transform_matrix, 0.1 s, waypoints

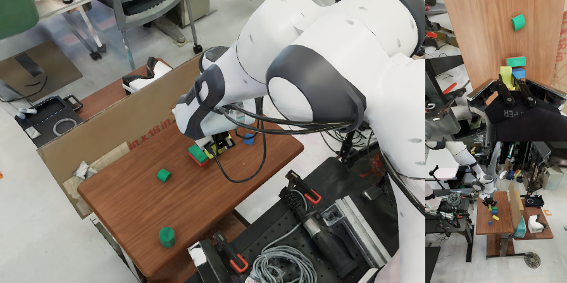R 561 -24 72, 2 2 -100, 100 -9 2, 29. Camera 52 404 972, 47 -38 -79, -63 -77 0
matrix: 0.091 0.996 0.023 0.561 0.996 -0.091 0.020 -0.024 0.022 0.022 -1.000 0.072; gripper: 0.029

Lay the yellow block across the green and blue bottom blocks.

matrix: 0.070 0.998 -0.005 0.577 0.998 -0.070 0.002 -0.022 0.002 -0.005 -1.000 0.074; gripper: 0.000
